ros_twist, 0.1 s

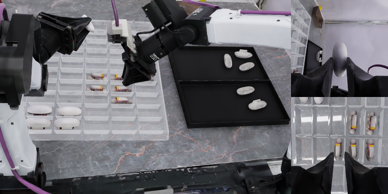R 277 82 108, 2 71 -70, 100 0 2, 20. L 392 184 180, 86 -50 -2, 2 -1 100, 22. Camera -266 190 713, 61 -20 -77, -12 -98 16

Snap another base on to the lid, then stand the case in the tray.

right_twist: {linear: {x: -0.001, y: 0.021, z: -0.034}, angular: {x: -0.20, y: -0.02, z: 0.01}}
right_gripper: {position: 0.019}
left_twist: {linear: {x: 0.000, y: 0.000, z: 0.000}, angular: {x: 0.00, y: 0.00, z: 0.00}}
left_gripper: {position: 0.000}
